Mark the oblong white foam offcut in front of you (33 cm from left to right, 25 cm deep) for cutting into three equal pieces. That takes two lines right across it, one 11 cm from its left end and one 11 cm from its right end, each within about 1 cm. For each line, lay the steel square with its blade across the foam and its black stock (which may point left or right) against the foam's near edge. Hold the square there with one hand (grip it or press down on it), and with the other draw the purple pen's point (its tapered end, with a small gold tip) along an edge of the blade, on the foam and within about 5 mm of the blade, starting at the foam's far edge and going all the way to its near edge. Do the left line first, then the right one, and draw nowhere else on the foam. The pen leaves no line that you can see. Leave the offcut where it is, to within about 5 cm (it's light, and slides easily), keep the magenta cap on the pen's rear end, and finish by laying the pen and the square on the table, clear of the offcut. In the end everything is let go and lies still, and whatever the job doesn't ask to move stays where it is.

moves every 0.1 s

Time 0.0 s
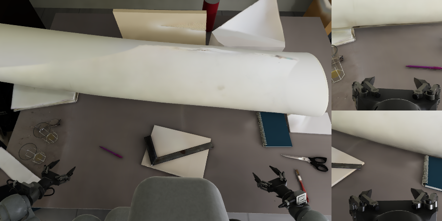C563 R609774310474560576594496535090e570754187 L380775318529559576593502464090e408752193

R496500499500498499500
R492499499499495498500
R485499497498491497500e521479484
R480498497498487495500e529471480
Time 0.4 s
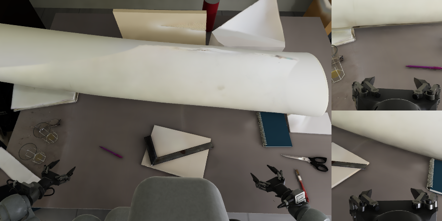C563 R605773310470561574590494543090e575750185 L380775318529559576593502464090e408752193

R472501492496481493493
R466499493496478491493
R462497493496475490491e545463495
R460497493495473490494e552455498
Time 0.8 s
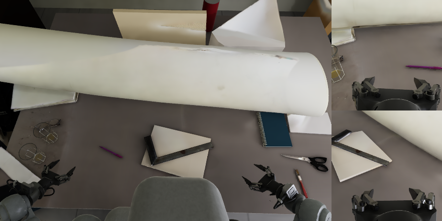C563 R591772308456568559571487569081e589738182 L380775318529559576593502464090e408752193

R460500490494472489493
R459498491495471489495
R460498492495471489493e554456526
R460497493495470489495e557449534
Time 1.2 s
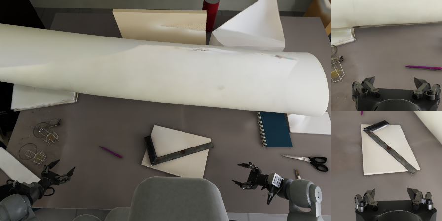C563 R575771305448578534537484591074e608723189 L380775318529559576593502464090e408752193

R459499490494470489493
R459498491495470489495
R459497492496470489493e543451562
R460496492496471489495e538444572
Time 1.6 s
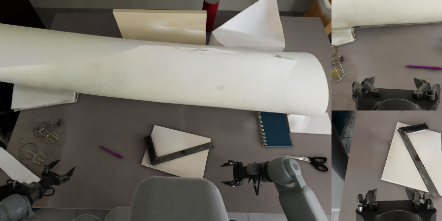C563 R559770302452587508496488599066e626706210 L380775318529559576593502464090e408752193

R459499492496474491494
R457501495496477493495
R454503499497484495493
R452505503498488497495
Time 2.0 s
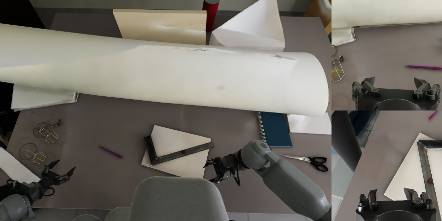C563 R540770303457590494471493596059e633687240 L380775318529559576593502464090e408752193

R447509506498494500493
R445513510498500502494
R443515511499503505492
R441515513499504506494
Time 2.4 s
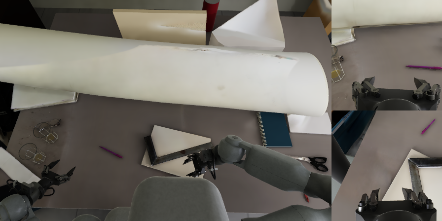C563 R517774309451587495475492596051e627676267 L380775318529559576593502464090e408752193

R441516513498505506492
R439516514499506507495
R438516513499506507493
R438516512498506507495
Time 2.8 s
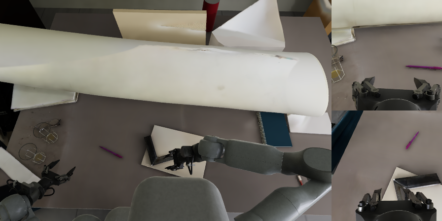C563 R493779318441581501487490599043e616679289 L380775318529559576593502464090e408752193

R437515513499506507492
R437515513499506507494
R437515512499506508492e457525538
R436515513499507508494e456527534
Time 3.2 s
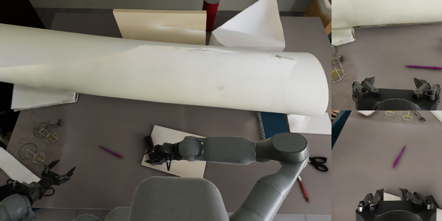C563 R468784327433574508500489599035e601689304 L380775318529559576593502464090e408752193

R439516512499508509493
R439515511499509511495
R443517510498511512500
R445517509498513514500
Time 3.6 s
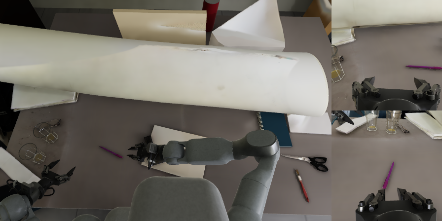C563 R445789335424562521518490598029e587705312 L380775318529559576593502464090e408752193

R450518507498514515500
R454519505497514515500
R462517503498512513500
R468514502499510510500
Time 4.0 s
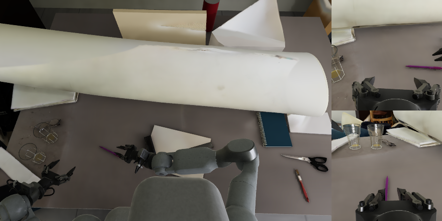C563 R429795340419546536539497592029e576723310 L380775318529559576593502464090e408752193

R477510501499507507500
R483506500499504505500
R492503500499502502500
R497501499e499507496
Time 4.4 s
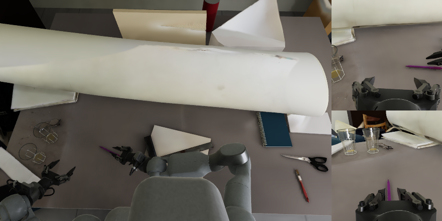C563 R424797340418542540544500590029e571730308 L380775318529559576593502464090e408752193

Re501505496
hold
hold
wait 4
R497502501
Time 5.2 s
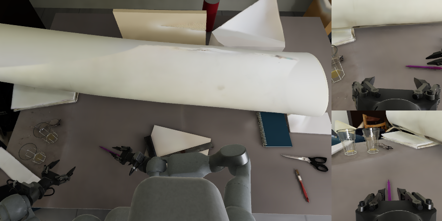C563 R423797340419542540544500590029e570732308 L380775318529559576593502464090e408752193

R495504502
R488509503
R482512503
R481513503500499501494
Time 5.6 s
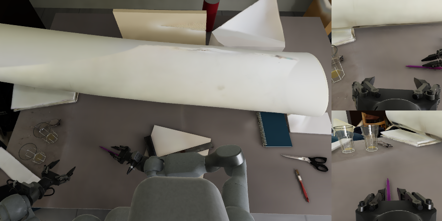C563 R420802342419542540544500590028e566734307 L380775318529559576593502464090e408752193

R481512503500499501494
R486510503e487513494
R488507501e490513493
R492505500
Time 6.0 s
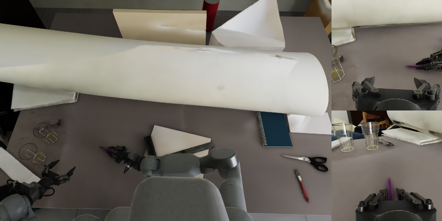C563 R415805344418542539543500590024e562737306 L380775318529559576593502464090e408752193

R494503500
R497502499500500500476
R499502498500500500476
R499502498500500500486
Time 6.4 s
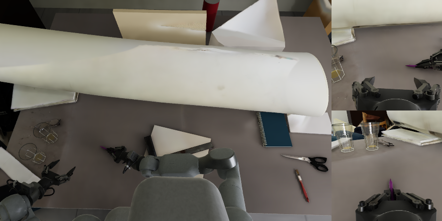C563 R414806344418541540544500590008e561738306 L380775318529559576593502464090e408752193

R499501499500500500492
R499501499500500500492
R500501499500500500492
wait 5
R500498499 L503499501499503501500
R501495499 L505499501498505502500
R505487500 L510498502495510504500e466478496
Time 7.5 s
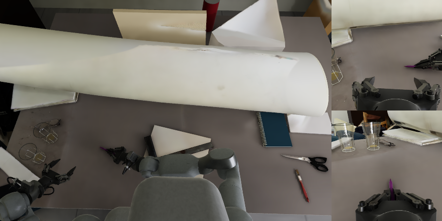C563 R414805343418542539543500590008e562738306 L381774318532561573591503458090e403750194

R510480505 L515497503493515505500e452468498
R518473510501500500492 L518497503491520507493
R525470512501499499492e530484503 L521497503489522508493
R536472516502497496492e537477503 L521496505489523509491e438450525
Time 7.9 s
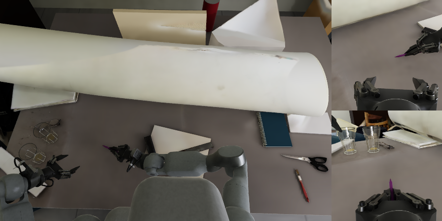C563 R422798343418544537541500591008e570732307 L389771320543573554575505434083e382736199

R543476520503495494492 L522496505489524509495e439442531
R549481524505492492492 L521498502488524509494
R552485525506491490492 L521497503489524509500
R555488526506491488492 L521496505490523509493e461441552
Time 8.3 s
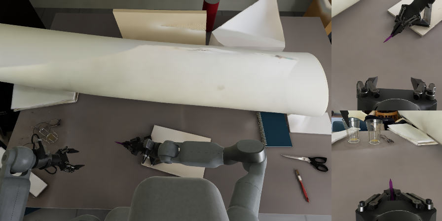C563 R440793348420554528527491596008e584718308 L399769322546585525547501412076e361714217

R554488525506490488492 L522495506490523508495e467435557
R553487526507490488492 L524502505492523507494
R553487526506490488492 L527506505494522505500
R553487525506489488492 L532510507496522503500
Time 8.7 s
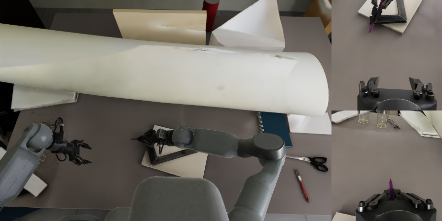C563 R461791354427566518508482598008e594702308 L411769325544590502515496401070e353689241

R554488527507490488492 L535513508498523502500
R553488526507490488492 L536517506498523501500
R552487525506490488492 L538517507499523499500
R551486525506490488492 L538518508499524499500
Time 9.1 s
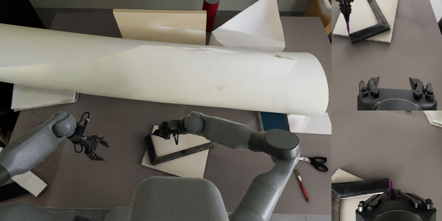C563 R483789360438578511487476596008e599690306 L427774329542590486480495402070e359671268

R551487525506489488492 L539517509499524499500
R551488524506489488492 L540516510500525499495
R551488524506490488492e507481494 L539516511500525499495
R548488522506491489492e507485494 L540516512500524499495
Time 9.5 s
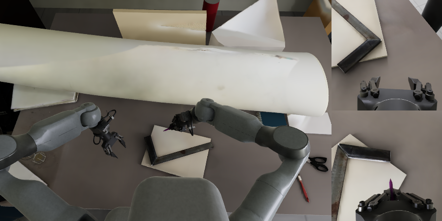C563 R501787366450586507468474591008e601681305 L442780332537589473449495414066e372666291

R545488521505491490492 L540516512501524499500
R536489516504493492492 L540515511501524499500
R528491515504495494492 L540515512500524499500
R515493508502497497492 L540516513500523499500
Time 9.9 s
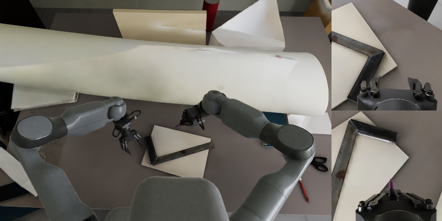C563 R517785372461592506455475586008e602677304 L462787336525589461419497442064e393670311

R507494506 L540516513500523499500
R502495503 L536514511500520499500
R501496502 L532512511501516499500e535520518
R500496502 L520508508501511499500e522517511
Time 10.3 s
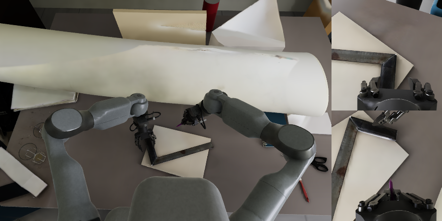C563 R519784373461592507455475586008e602676303 L476792340514589456406498466064e409677321

R500496502 L515505505500507499500
R500496502 L506503504
R499497501 L503501501
R499497501
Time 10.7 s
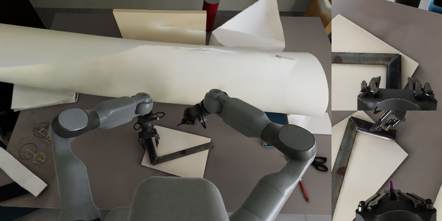C563 R519784373461592507455475585008e602676303 L478793341513588455405499470064e413679323

R499498501
hold
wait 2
L500503499
L501506498
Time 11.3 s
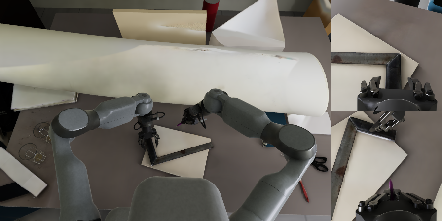C563 R519783373461592507455474585008e602676303 L478793341513589455404499470064e413679323

L502511494500500500493
L503514492501500500493
L503515490500500500493
L502515490e495515499
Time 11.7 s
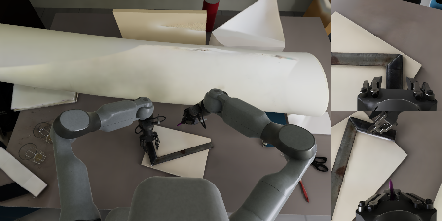C563 R519783373461592507455474585008e602676303 L479799338513589456404499470056e413682323

L501512493e494515498
L503507494
L502503498
L501502499
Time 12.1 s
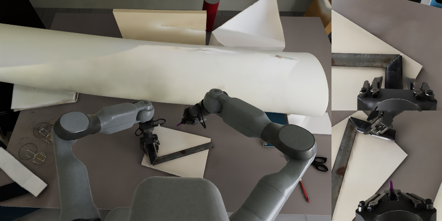C563 R519783373461592507455474585008e602676303 L479801337513589456404499470055e412686322

L501502499501500500460
L501501499501500500460
L501500499500500500460
L500500499500500500460
